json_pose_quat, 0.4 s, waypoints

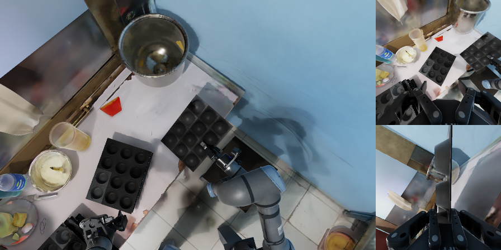R 603 -155 131, 82 57 0, 27 -40 -88, 29. L 374 291 421, 47 1 -88, 2 -100 0, 88. Camera 419 -29 1478, 22 -5 -98, -22 -97 0
{"right": {"position": [0.603, -0.155, 0.131], "rotation": [0.526, -0.689, 0.162, -0.471], "gripper": 0.029}, "left": {"position": [0.374, 0.291, 0.421], "rotation": [0.003, -0.970, -0.008, -0.244], "gripper": 0.088}}

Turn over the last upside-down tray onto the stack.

{"right": {"position": [0.597, -0.138, 0.200], "rotation": [0.363, -0.706, -0.048, -0.606], "gripper": 0.000}}
